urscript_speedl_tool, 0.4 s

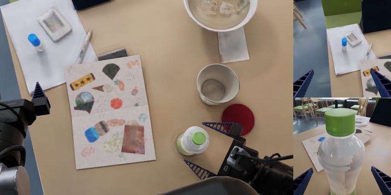R 125 914 78, -86 26 45, 46 0 89, 103. L -297 789 188, -12 58 81, 99 0 15, 103. Camera 1021, 0 98 21, 100 0 0

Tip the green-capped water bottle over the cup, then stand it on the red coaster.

speedl(in_tool([-0.001, 0.000, 0.002, 0.00, 0.00, -0.02]), a=5) # right
rq_move(157) # right
speedl(in_tool([0.000, 0.000, 0.000, 0.00, 0.00, 0.00]), a=5) # left
rq_move(0) # left
